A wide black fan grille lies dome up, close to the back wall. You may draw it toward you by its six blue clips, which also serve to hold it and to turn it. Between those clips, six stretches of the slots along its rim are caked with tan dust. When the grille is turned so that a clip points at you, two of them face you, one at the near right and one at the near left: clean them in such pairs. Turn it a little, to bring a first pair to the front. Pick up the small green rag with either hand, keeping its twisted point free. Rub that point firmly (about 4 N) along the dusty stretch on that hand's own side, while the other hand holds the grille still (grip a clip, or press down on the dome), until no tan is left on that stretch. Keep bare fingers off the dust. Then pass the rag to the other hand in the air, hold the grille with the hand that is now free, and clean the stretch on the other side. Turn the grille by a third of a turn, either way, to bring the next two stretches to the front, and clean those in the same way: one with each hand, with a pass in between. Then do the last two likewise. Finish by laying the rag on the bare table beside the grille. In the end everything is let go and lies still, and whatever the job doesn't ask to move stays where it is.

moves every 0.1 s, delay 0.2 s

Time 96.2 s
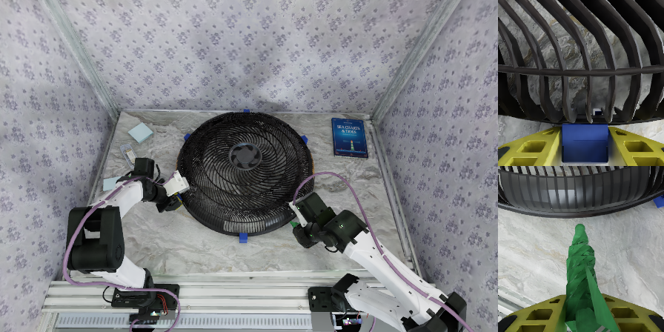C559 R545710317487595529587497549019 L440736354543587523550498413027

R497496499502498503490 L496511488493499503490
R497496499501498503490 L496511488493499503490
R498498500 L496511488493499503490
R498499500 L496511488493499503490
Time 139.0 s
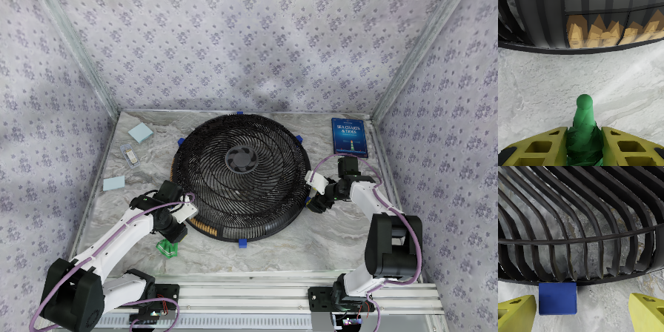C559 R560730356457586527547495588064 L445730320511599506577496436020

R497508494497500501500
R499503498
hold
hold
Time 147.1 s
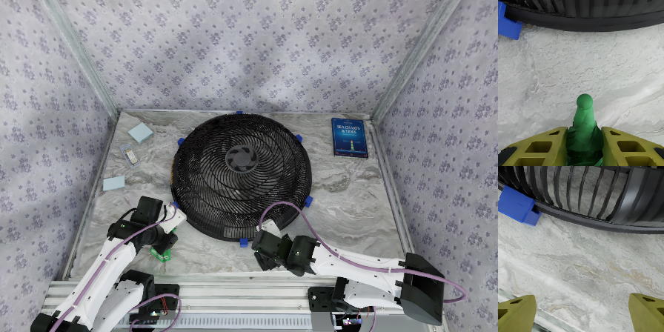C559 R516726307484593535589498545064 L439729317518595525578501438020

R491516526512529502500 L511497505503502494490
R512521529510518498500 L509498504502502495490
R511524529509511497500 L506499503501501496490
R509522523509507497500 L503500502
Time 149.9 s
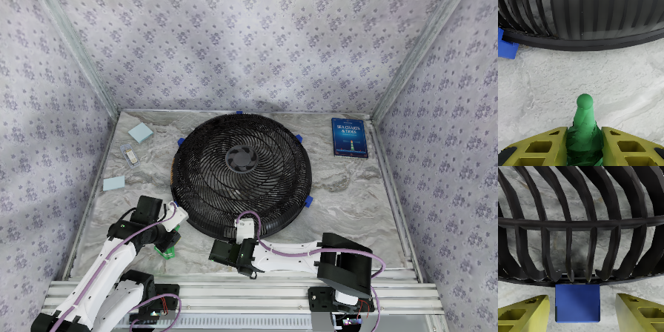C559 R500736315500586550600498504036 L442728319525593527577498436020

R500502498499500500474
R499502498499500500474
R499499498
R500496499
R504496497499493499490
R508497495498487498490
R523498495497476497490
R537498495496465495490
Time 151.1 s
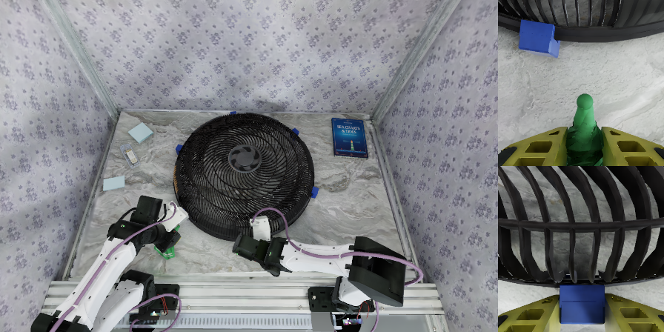C559 R515736317490587549598499522027 L442728319525593527577498436020

R534495513501448500490
R530494515503447501490
R526493520505446502490
R525492524507445502490
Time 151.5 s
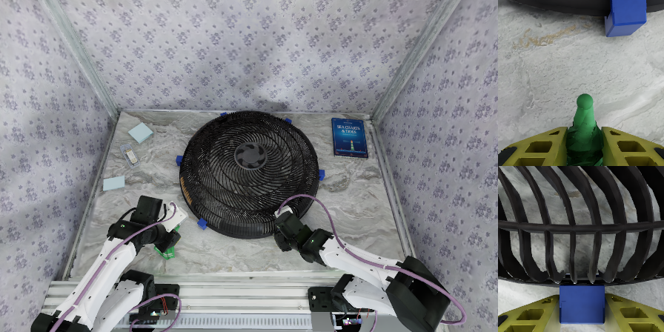C559 R535736326480588544590499544027 L442728319525593527577498436020

R524491530508444502490
R524490538508444502490
R522490542509445502490
R523491544509448502490
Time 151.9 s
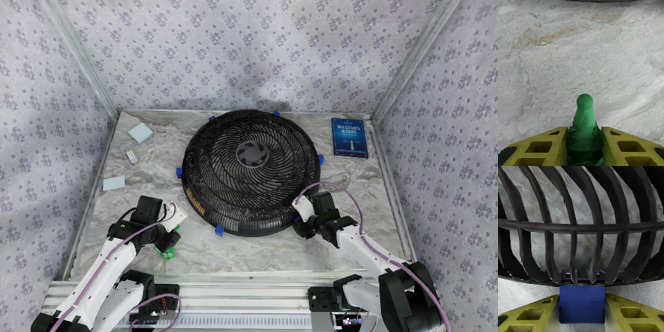C559 R550736336469588536576500565027 L442728319525593527577498436020

R513491533510455502490
R503491521510462502490
R494491507509471502490
R490491503509476502490
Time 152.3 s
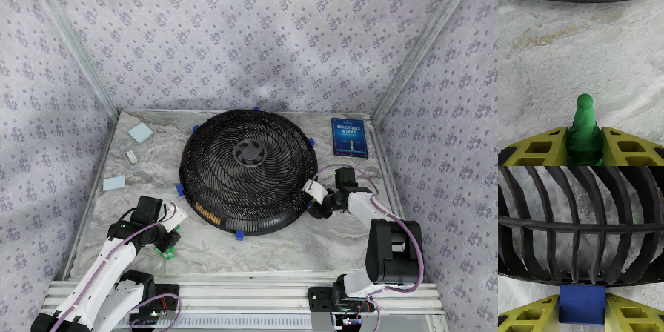C559 R561736350460588526554500584028 L442728319525593527577498436020

R494498502505491502490
R499505503501503502490
R499505502501503502490
R498505501501502502490
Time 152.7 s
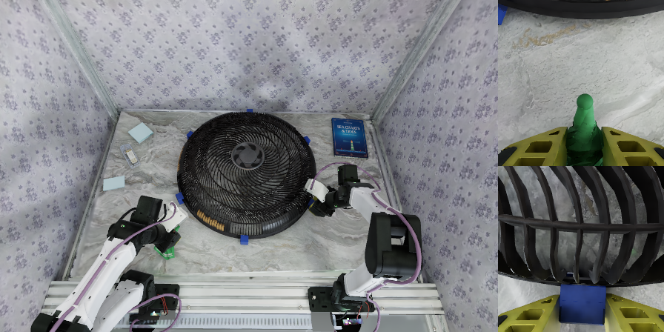C559 R562737351458588524548499588028 L442728319525593527577498436020

R497505501
R497504501
R497504501
R497504501
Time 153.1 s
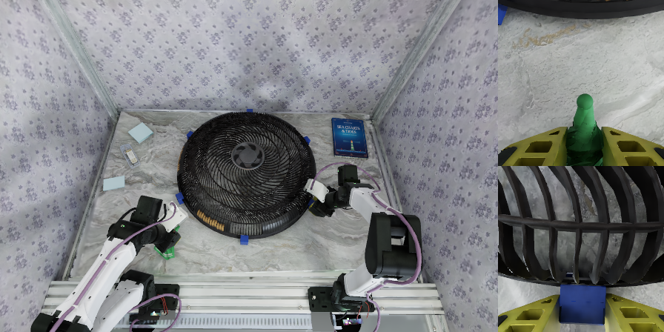C559 R562737351458588524549499587028 L442728319525593527577498436020

R497505501
R497504501
R499502501500500501538
R500500500500500500538
R500498500500500500530
R499494499
R505486494
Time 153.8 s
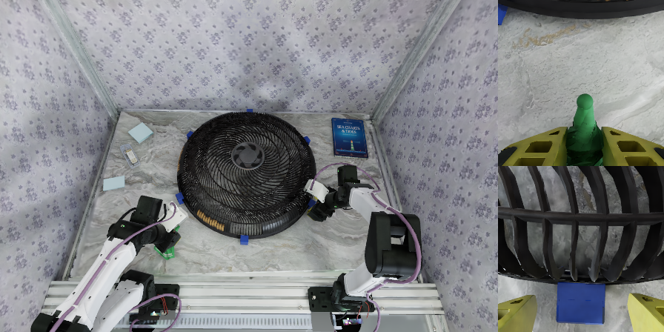C559 R563738351460588524549499587063 L442728319525593527577498436020

R512477489501499503500
R508472477502504503500
R499467467504507503500
R475472450504514503500
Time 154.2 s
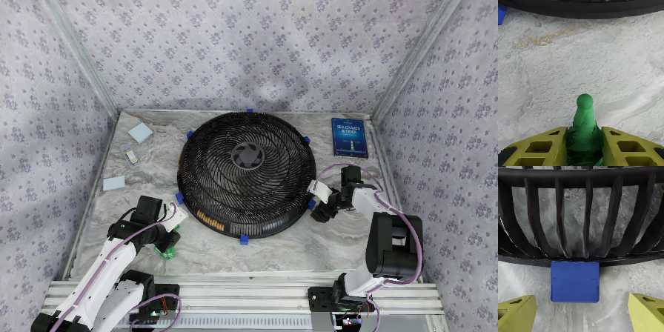C559 R567737349462589524552500585064 L442728319525593527577498436020

R460481438501523504500
R442486436500530505500
R437487443501537505500
R433488455500544505500
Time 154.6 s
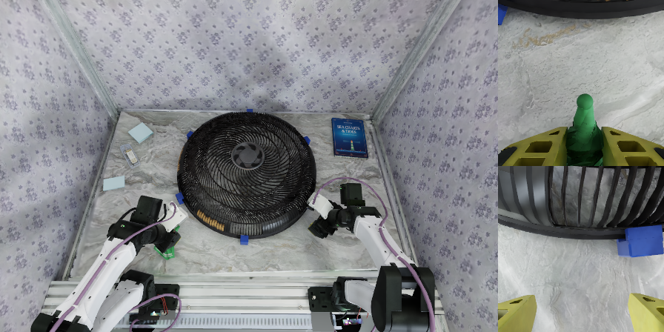C559 R559731332466589532562496578064 L442728319525593527577498436020

R433490463500551505500
R427491473501557505500
R416486480504560505500
R404477494509561507500
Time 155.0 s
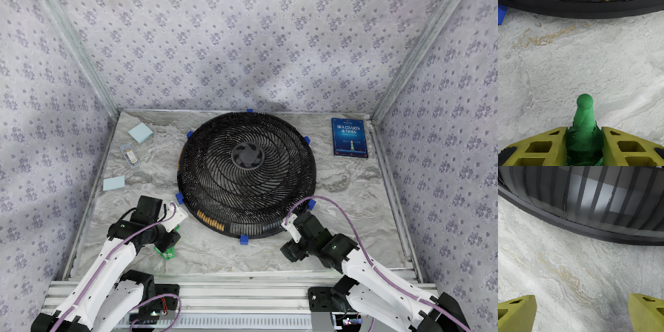C559 R536731312477591535579496561064 L442728319525593527577498436020

R398474502512560510500
R417480509511551510500
R446487514509540509500
R488499518506526504500
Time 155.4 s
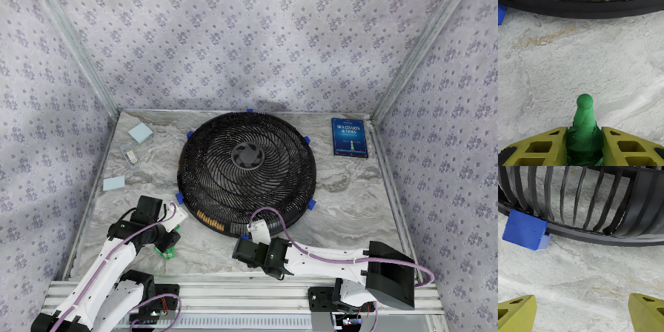C559 R502729310495589545598495520064 L442728319525593527577498436020

R504507521504516501500
R506511520503508500500
R503511518502504500500
R500507511
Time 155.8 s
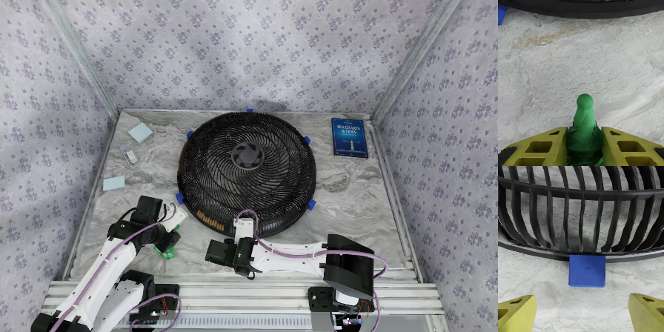C559 R499731314502588548600498499064 L442728319525593527577498436020

R498503506
R498500504
R499499503
R500499503
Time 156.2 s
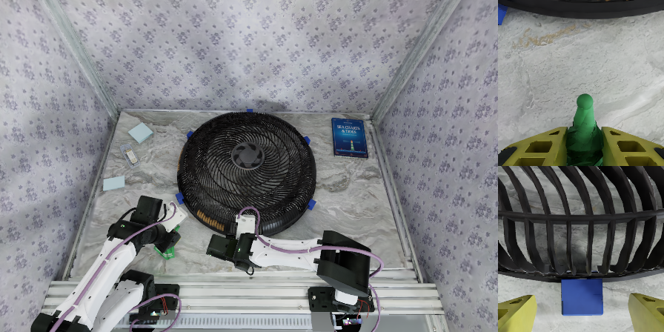C559 R500734317503587549600499495064 L442728319525593527577498436020

R500499503
R501499503
R500499502
hold
hold
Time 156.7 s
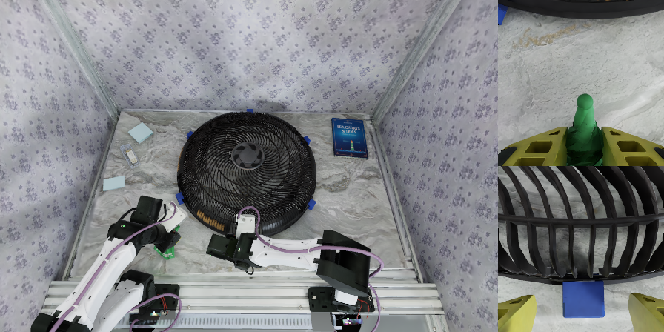C559 R500733318503587549600499496064 L442728319525593527577498436020

hold
hold
R499502500
R500505500
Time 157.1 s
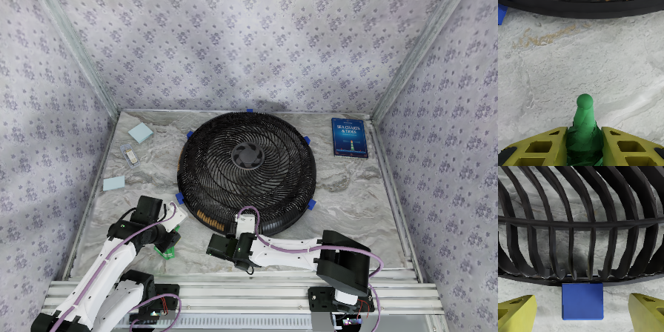C559 R500734318503587549600498497064 L442728319525593527577498436020

R500508500
R501509500
R502508499500500500460
R502505499500500500460
R502503499500500500460
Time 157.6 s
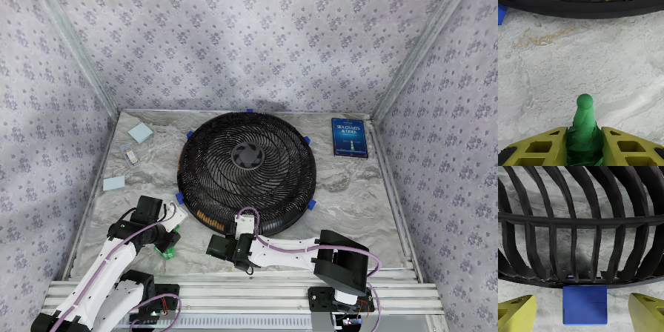C559 R500735318503587550600499497054 L442728319525593527577498436020

R501502499500500500474
R502502499500500500474
R502502499500500500474
R502499499
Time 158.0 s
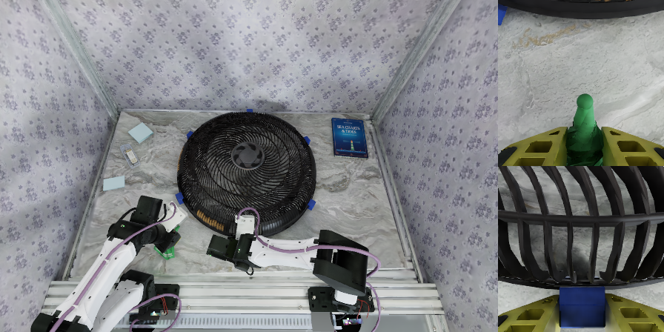C559 R500736318503587550600499497027 L442728319525593527577498436020

R502495499
R507496497499493498490
R511497495498486497490
R526498493498474496490
R538498492496464495490
R547499493495456495490
R548499495495452495490
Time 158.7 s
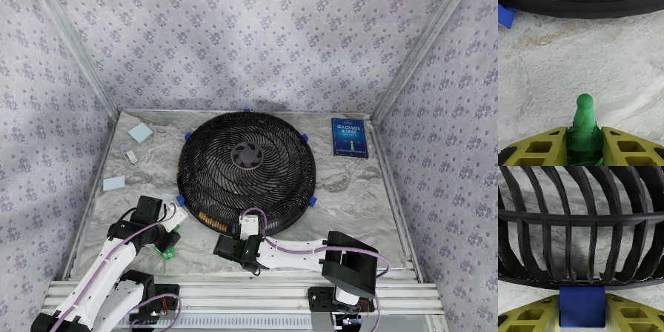C559 R507735318496586551600500508027 L442728319525593527577498436020

R544498500497450497490
R540497503498448499490
R534495510500447500490
R530494513502445501490
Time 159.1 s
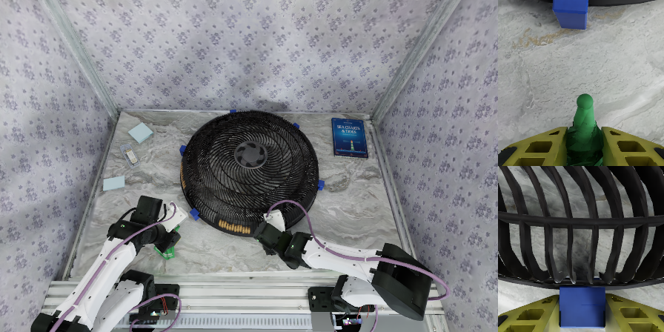C559 R529735323485587547594499533027 L442728319525593527577498436020

R525493519504444502490
R524492523506443503490
R521491529507442503490
R521490537508441502490
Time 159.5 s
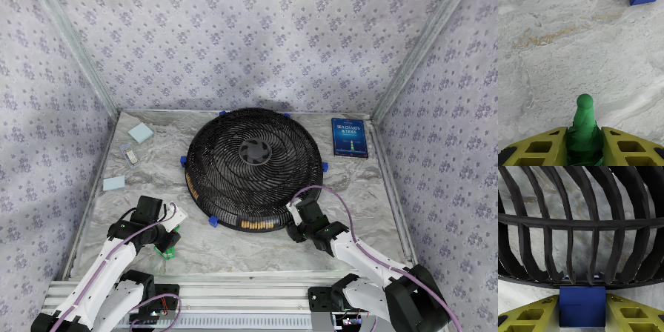C559 R545735332476588542585498552027 L442728319525593527577498436020

R519490541508443502490
R519491543509445501490
R509491532509452502490
R499491520509459503490
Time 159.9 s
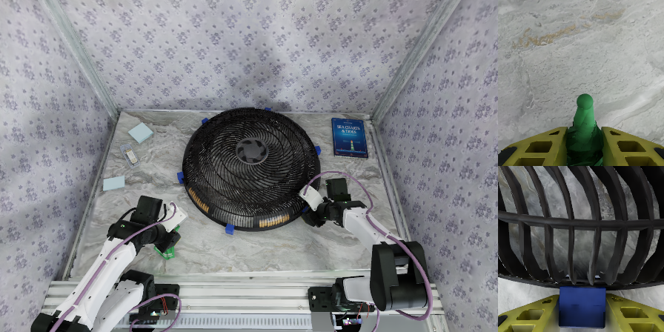C559 R557736345465588532566499575027 L442728319525593527577498436020

R490491505509469503490
R487491501508475503490
R492498499504491503490
R498506501500505503490
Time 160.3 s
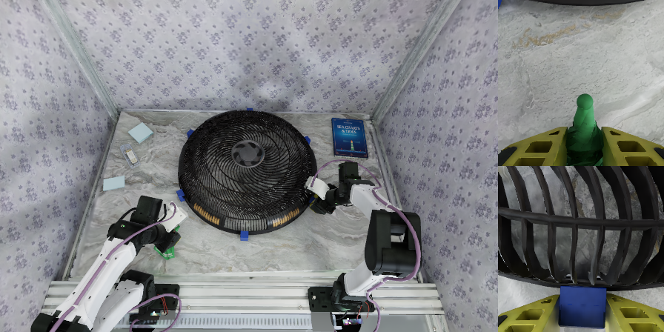C559 R563736353458588524547499588028 L442728319525593527577498436020

R497505501500505503490
R496505500500504503490
R496505500500502502490
R496505500
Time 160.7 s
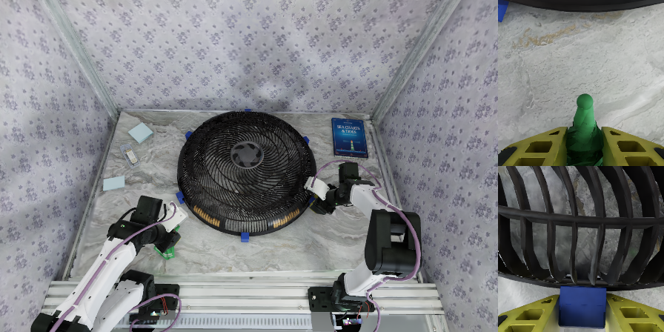C559 R563736353458588524547499588028 L442728319525593527577498436020

R496505500
R495504500
R495504500
R495504500
R498507496498501501490 L502501505498501502490
R501509493496501499490 L504502510496501504490
R503511489494501498490 L510502524492502508490
R504514486492501496490 L516499539490503511490
R504514486493501496490 L519495545492503511490
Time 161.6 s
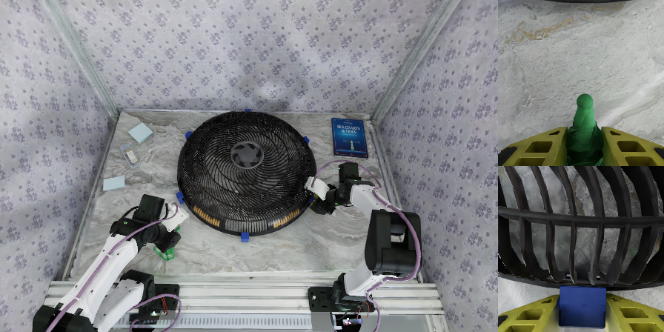C559 R563736353458587524548499588027 L442730319522595521576497435020

R504513487493501496490 L517496541495501510490
R504513487493501497490 L516493531500500506490
R503513487493500497490 L516493526501499503490
R502513485493499497490 L513494520502498500490
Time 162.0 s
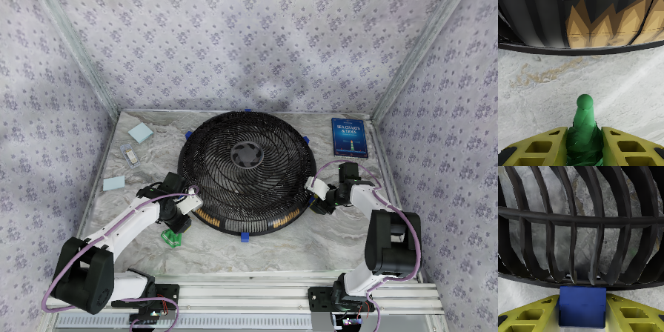C559 R563736353458587524548499588027 L448732331512599508573497432020

R501513484493498497490 L512494518503498499490
R501514484493498497490 L513492518506499497490
R501514484492498497490 L516490523508500495490
R501513484493498497490 L519489522509500494490
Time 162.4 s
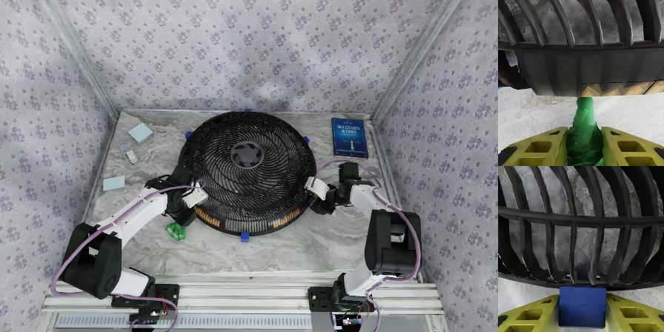C559 R563736353458587524548499588027 L450731335510599507573498432020

R501513484493498497490 L522489522510500493490
R502513484493498497490 L528489517509497492490
R502514484493498497490 L534488512508496491490
R502514484493498497490 L542488507508494489490
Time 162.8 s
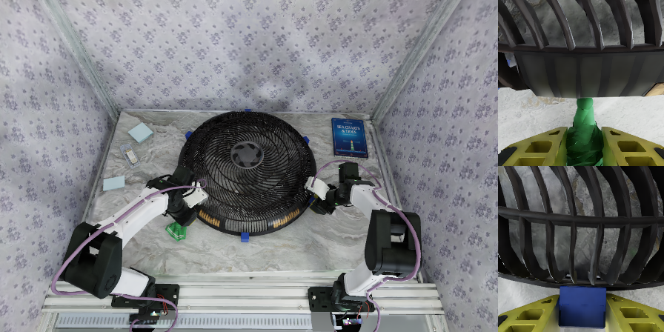C559 R563736353458587524548499588027 L450731335508599507574499433020

R501513484493498497490 L547488504508492487490
R501513484493498497490 L549487504509490487490
R501514484493498497490 L551487505510488486490
R501514484493498497490 L553486506510488485490
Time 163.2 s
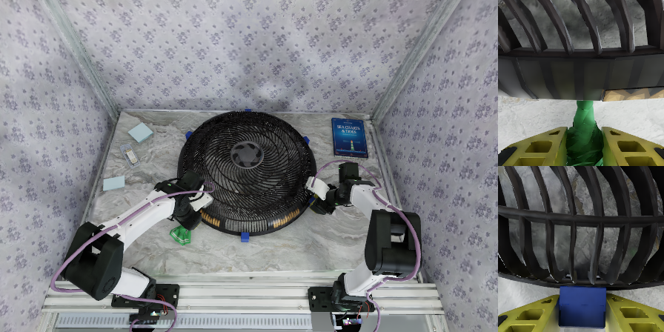C559 R563736353458587524548499588027 L455732330504600507579501439020

R501513484493498497490 L555486506511488484490
R502513484493498497490 L553486509511486484490
R502514484493498497490 L553486511511485484490
R502513484493498497490 L554486511511485484490
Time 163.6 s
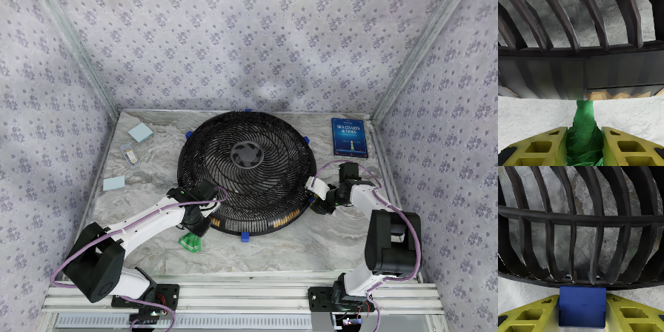C559 R563736353458587524548499588027 L462732325503600508584502446020

R501513484493498497490 L553486513511485486490
R501514484493498497490 L552486514510485487490
R501513484493498497490 L553486515509485487490
R501513484493498497490 L545487518509487488490
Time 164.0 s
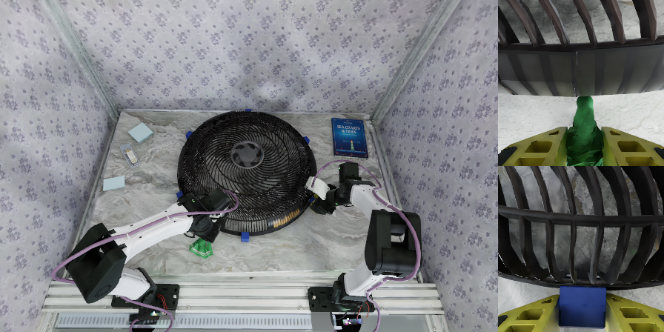C559 R563736353458587524548499588027 L471732321505599510590500456020

R501513484493498497490 L540486520510489488490
R502513484493498497490 L531487519510492490490
R503513485493499497490 L527488516509495491490
R503513486493500497490 L516490507506497494490
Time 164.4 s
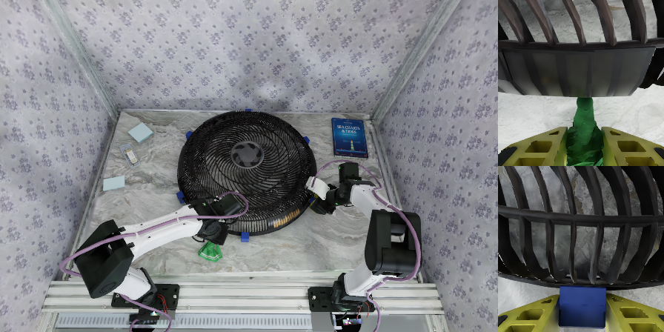C559 R563736353458587524548499588027 L476732319504599510594500467020

R504513487493501496490 L504493498503498498490
R502506492496500498490 L495487496505501498490
R500499496498500499490 L486481495506503498490
R499495499499500500538 L475470497511507496490
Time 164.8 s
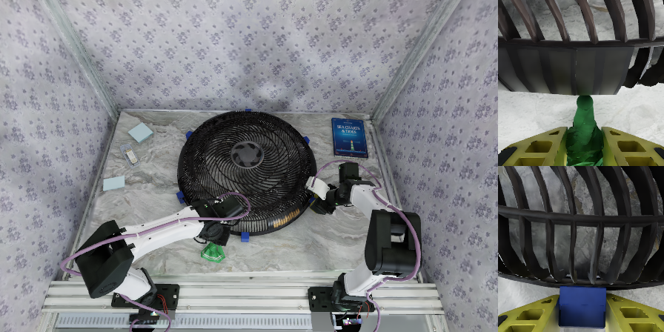C559 R563736353458587524548499588027 L478731318505599511595499468020

R498492501501500500538 L466464498514510496490
R498491501501499501531 L463465498514511498490
R495489500501499503500 L464469499512511500490
R500481496501499504500 L474482499508509502490
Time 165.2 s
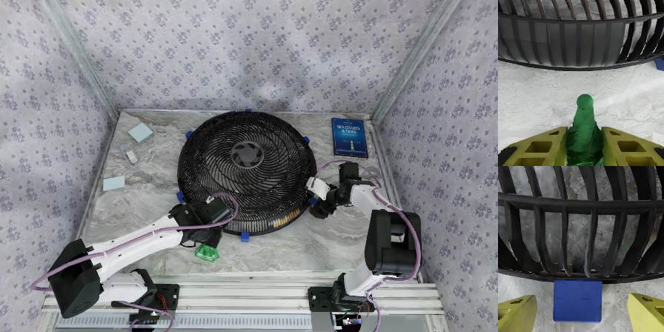C559 R564737353462589524549497587063 L472722317515597521593494462020

R507473492501499504500 L481493499504507504490
R511467490501499505500 L488500498502505505490
R510461492503498505500 L491502499501503504490
R502465497504497505500 L493501499501502503490
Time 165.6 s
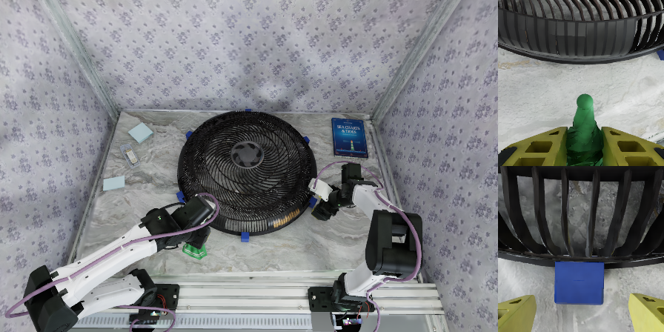C559 R567737351463590522549499587064 L466715317518594528589496455020

R494472499504497506500 L494500500
R490478500503497506500 L495500500
R490479502504498506500 L495500500
R490479504504498506500 L496500500
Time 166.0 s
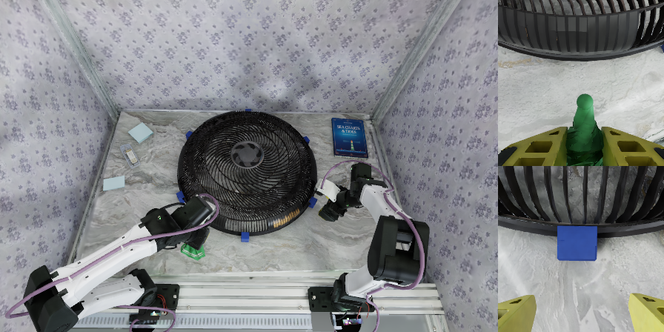C559 R571733349464591521549499587064 L465715317517595527588497453020

R490479505505498506500 L497499500
R491480505505499506500
R492486503504499506500
R494493501501499504500
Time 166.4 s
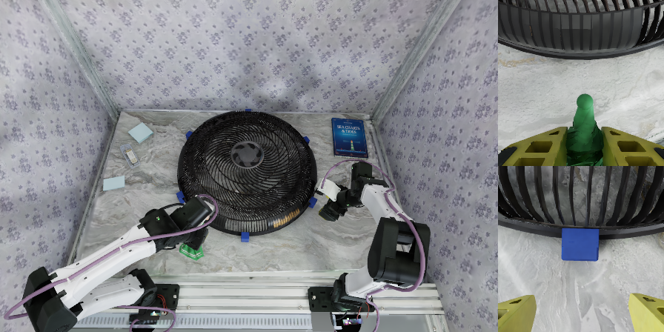C559 R571730349463590523548498587064 L464715317516595528588499453020

R496498500
hold
hold
R500502500
